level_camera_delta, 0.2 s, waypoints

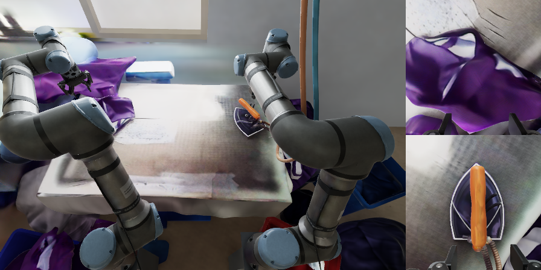R 292 756 759, 0 100 0, 86 0 51, 62. L -573 758 752, 0 100 0, -73 0 -68, 67. Camera 992, 2 83 56, 100 -2 0

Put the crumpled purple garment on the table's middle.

R500500500500500500501 L498519502500501500501
